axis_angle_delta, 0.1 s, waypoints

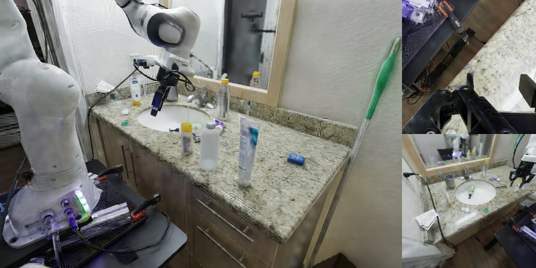R 342 44 130, -28 29 -92, 78 62 -4, 58. Camera -87 -574 398, 66 60 -44, 68 -74 1

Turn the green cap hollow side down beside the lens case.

position: 1.2 8.8 -2.7; rotation: 0.73 0.66 0.17 17.5; gripper: 5.2
